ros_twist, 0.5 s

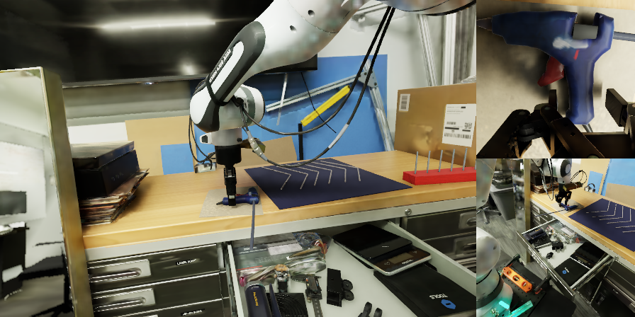R 698 177 23, -1 0 -100, -96 27 1, 51. Camera 73 357 298, 92 -31 -23, -33 -94 -7

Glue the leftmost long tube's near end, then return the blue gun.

twist: {linear: {x: -0.001, y: -0.001, z: 0.000}, angular: {x: -0.01, y: 0.00, z: 0.01}}
gripper: {position: 0.010}
